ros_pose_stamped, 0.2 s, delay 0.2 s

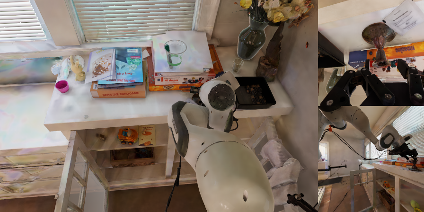R 700 -382 485, 61 -34 -71, 48 87 0, 60. Camera 229 1 1135, 56 -21 -80, -33 -94 1
pose: {position: {x: 0.6998, y: -0.3819, z: 0.4854}, orientation: {x: 0.232, y: 0.896, z: -0.095, w: 0.366}}
gripper: {position: 0.0605}

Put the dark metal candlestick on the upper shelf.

pose: {position: {x: 0.7195, y: -0.3954, z: 0.4723}, orientation: {x: 0.229, y: 0.895, z: -0.092, w: 0.371}}
gripper: {position: 0.0609}
